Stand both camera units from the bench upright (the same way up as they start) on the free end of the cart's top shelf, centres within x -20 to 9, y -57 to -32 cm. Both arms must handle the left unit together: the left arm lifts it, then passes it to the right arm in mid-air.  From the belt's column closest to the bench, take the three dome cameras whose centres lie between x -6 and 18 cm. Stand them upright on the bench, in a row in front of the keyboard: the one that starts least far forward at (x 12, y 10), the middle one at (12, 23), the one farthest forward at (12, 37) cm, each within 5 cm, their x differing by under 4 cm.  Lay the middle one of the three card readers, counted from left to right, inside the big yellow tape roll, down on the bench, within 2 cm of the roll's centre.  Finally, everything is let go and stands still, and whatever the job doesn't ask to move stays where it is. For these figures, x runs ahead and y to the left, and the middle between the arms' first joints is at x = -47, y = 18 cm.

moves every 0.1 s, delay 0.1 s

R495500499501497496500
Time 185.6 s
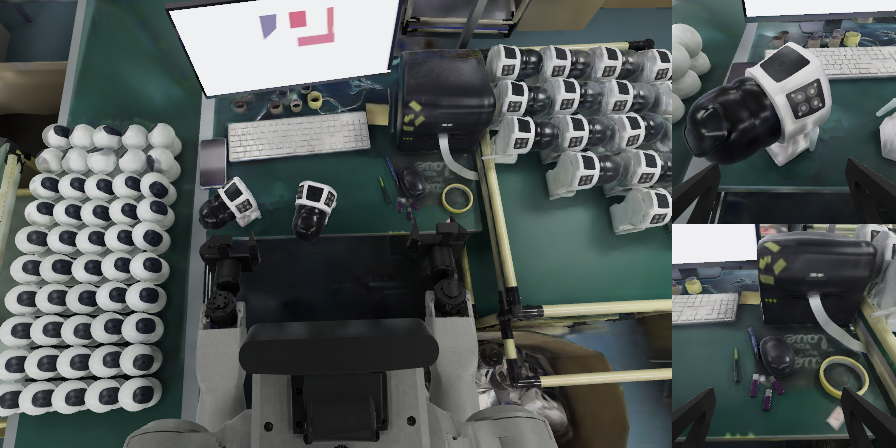C573 R559757334498533594600501502089e558750174 L434766326496540591600500505089e447749168

R490500498502495492500
R482501495504491486500
R478503493505489482500
R474504491506486478500
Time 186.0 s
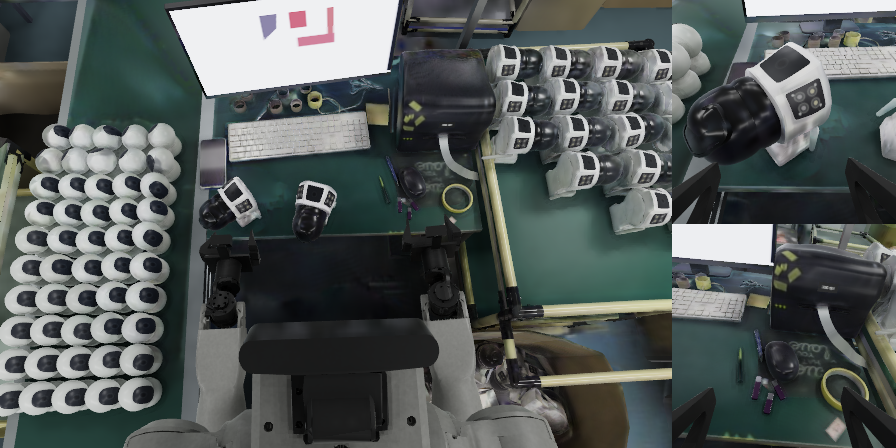C573 R551757332492528596598483513089e566749172 L434766326496540591600500505089e447749168

R472505491506484475500
R471504491507484474500
R471504491507484474500
R470504491507484474500
